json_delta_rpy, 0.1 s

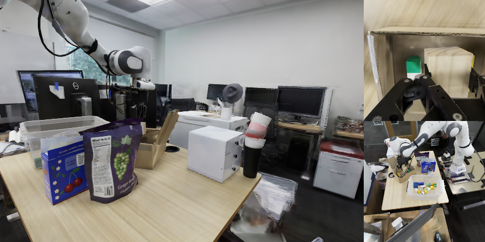R 661 27 148, -8 0 -100, 88 46 -7, 50. Camera 126 -591 351, 80 56 -21, 58 -82 4

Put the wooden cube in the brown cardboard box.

{"arm": {"position": {"x": -0.8, "y": 0.6, "z": -13.6}, "grip": 0.11}}
